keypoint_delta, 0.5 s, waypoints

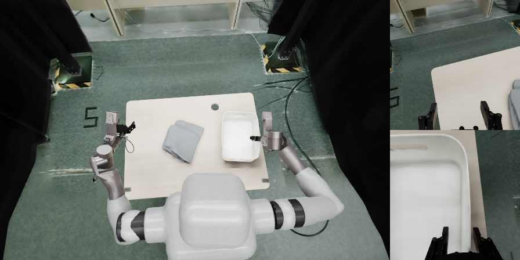R 340 1226 396, -8 94 34, 99 10 -5, 40. L -347 1062 426, 11 58 81, 99 3 -16, 70. Camera 1296, 0 94 34, 100 0 0

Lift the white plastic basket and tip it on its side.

R512498499536504497458496501
